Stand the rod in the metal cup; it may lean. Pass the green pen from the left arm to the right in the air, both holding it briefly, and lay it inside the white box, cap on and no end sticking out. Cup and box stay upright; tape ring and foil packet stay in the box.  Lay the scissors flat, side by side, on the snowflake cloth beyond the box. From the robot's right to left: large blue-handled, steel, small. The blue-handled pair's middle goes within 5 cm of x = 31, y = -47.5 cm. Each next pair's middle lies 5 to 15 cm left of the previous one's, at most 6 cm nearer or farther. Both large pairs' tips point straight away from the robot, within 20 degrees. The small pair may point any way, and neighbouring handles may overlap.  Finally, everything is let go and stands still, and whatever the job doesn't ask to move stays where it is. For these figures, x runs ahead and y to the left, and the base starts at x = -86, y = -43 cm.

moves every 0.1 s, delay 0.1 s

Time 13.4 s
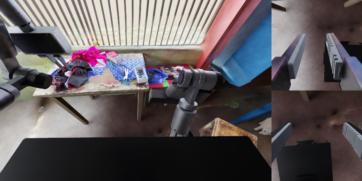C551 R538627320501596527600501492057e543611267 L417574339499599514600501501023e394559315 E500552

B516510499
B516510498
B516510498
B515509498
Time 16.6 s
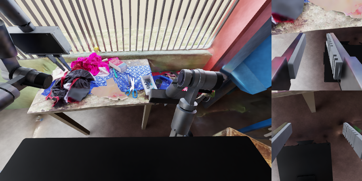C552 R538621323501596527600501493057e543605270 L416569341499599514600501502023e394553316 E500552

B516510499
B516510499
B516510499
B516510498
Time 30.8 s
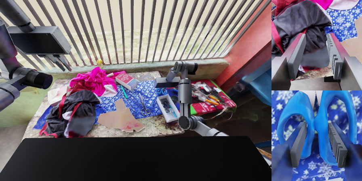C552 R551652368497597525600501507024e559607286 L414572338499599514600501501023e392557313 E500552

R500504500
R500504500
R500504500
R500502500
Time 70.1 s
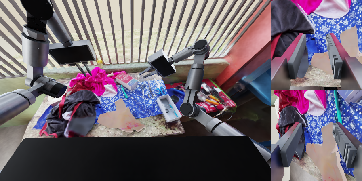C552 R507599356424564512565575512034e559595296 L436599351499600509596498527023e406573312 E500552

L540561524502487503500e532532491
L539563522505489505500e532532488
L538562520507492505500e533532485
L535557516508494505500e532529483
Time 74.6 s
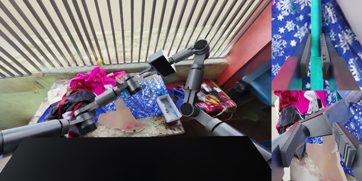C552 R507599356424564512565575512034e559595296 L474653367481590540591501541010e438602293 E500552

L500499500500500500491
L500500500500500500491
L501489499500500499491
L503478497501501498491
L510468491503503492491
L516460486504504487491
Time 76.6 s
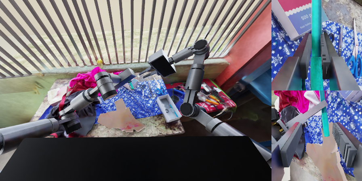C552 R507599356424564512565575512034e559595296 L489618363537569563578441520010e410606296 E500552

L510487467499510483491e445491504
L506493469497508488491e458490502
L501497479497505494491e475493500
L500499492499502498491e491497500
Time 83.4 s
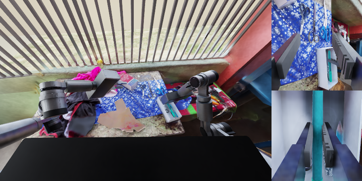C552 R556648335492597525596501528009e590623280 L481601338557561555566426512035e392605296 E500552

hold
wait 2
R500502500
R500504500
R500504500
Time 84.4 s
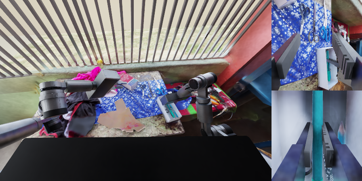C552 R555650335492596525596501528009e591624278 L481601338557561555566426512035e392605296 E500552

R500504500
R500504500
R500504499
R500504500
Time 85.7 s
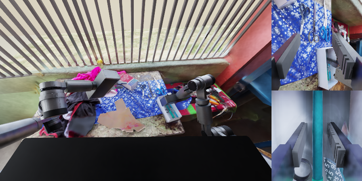C552 R555652335492596525596501528022e591624277 L481601338557561555566426512035e392605296 E500552

hold
R500490501
R500481501
R499470502
R499462503
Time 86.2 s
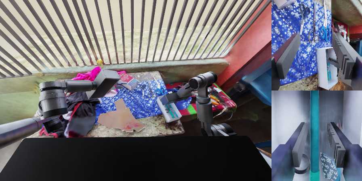C552 R556643335493597525596499529022e590620283 L481601338557561555566426512035e392605296 E500552

R499460504
R500460503
R500477502
R499494501
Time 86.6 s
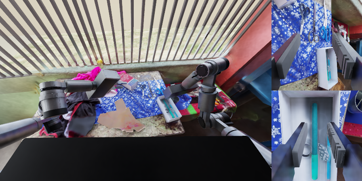C552 R556631337493596525596500528022e587614290 L481601338557561555566426512035e392605296 E500552

hold
hold
hold
hold
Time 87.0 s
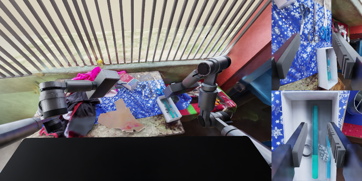C552 R556631337493596525596500528022e587613291 L481601338557561555566426512035e392605296 E500552

hold
hold
hold
hold
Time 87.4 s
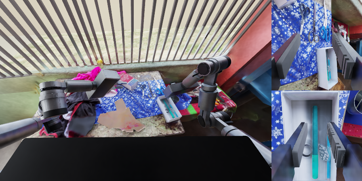C552 R556631337493596525596500528022e587613291 L481601338557561555566426512035e392605296 E500552

hold
hold
hold
hold
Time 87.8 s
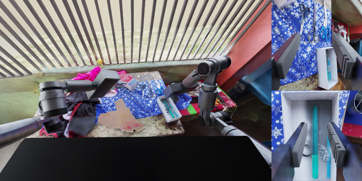C552 R556631337493596525596500528022e587613291 L481601338557561555566426512035e392605296 E500552

done
